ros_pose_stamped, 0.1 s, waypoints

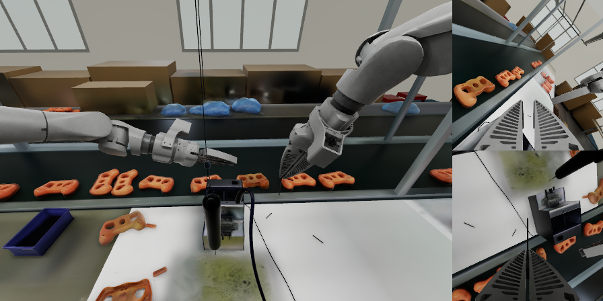R 294 -145 233, 24 27 -93, 27 90 33, 2. L 364 8 229, 12 -94 -33, -59 -33 74, 20. Base. Camera -117 27 579, 84 -1 -54, -1 -100 0
right_pose: {position: {x: 0.2935, y: -0.1447, z: 0.2328}, orientation: {x: 0.154, y: 0.971, z: 0.154, w: 0.101}}
right_gripper: {position: 0.0019}
left_pose: {position: {x: 0.3637, y: 0.0076, z: 0.2289}, orientation: {x: 0.784, y: -0.222, z: 0.226, w: 0.534}}
left_gripper: {position: 0.0204}
base: {forward: 0.0000, left: 0.0000, turn_left: 0.000}

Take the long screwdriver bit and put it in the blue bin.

right_pose: {position: {x: 0.2937, y: -0.1445, z: 0.2330}, orientation: {x: 0.148, y: 0.971, z: 0.156, w: 0.102}}
right_gripper: {position: 0.0004}
left_pose: {position: {x: 0.2943, y: -0.0766, z: 0.2343}, orientation: {x: 0.800, y: -0.210, z: 0.063, w: 0.558}}
left_gripper: {position: 0.0198}
base: {forward: -0.0001, left: 0.0002, turn_left: 0.000}
